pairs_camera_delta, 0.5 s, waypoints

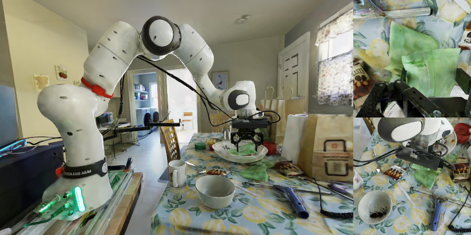R 352 171 709, 11 98 15, -91 4 41, 78. Camera 377, -5 -99 -9

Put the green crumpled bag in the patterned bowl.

position x=+49 y=-25 z=+94 rotation rx=-2.4 ry=-20.8 rz=-7.5 grip=-1
